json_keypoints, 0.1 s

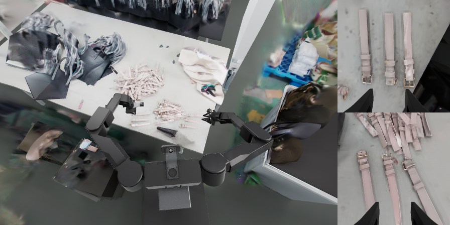R 446 -279 122, 35 74 -57, 90 -43 0, 31. L 518 252 167, -1 -19 -98, -100 3 1, 32. Camera -139 9 1354, 47 -1 -88, -7 -100 -2
{"right": {"points": [403.1, -367.7, 190.9, 422.3, -267.7, 122.4, 468.8, -289.7, 122.5]}, "left": {"points": [518.9, 274.1, 284.9, 491.7, 252.5, 167.1, 543.4, 251.2, 166.8]}}

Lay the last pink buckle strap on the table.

{"right": {"points": [403.2, -367.6, 190.8, 422.1, -267.5, 122.3, 468.9, -289.7, 122.5]}, "left": {"points": [516.8, 277.5, 288.0, 489.9, 255.7, 170.1, 542.5, 254.6, 170.1]}}
